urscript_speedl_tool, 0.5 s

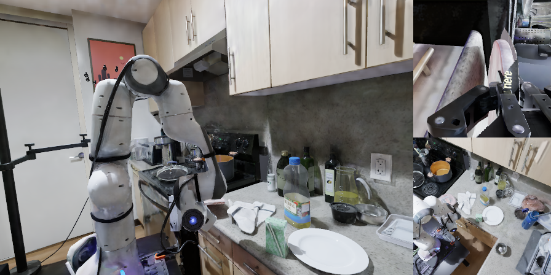R -73 400 910, -4 27 96, -1 -96 27, 11. Camera 465, -1 10 99, 100 7 0

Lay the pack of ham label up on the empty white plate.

speedl(in_tool([0.000, 0.000, -0.001, 0.00, 0.00, 0.00]), a=5)
rq_move(255)
